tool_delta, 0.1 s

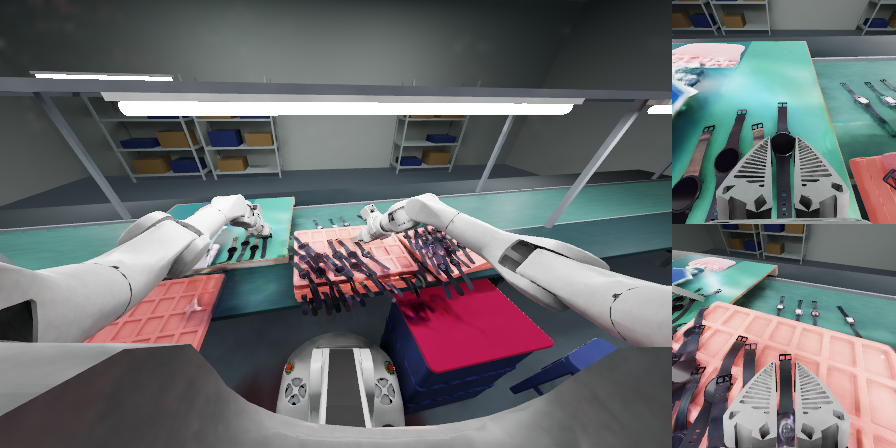R 99 538 691, -33 74 58, 87 0 49, 33. L -358 583 773, -10 77 63, 99 0 15, 41. Base. Camera 669, 0 55 84, 100 -1 0

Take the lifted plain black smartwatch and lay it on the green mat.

R498500505501500500499 L496499504500500500489 B500500500
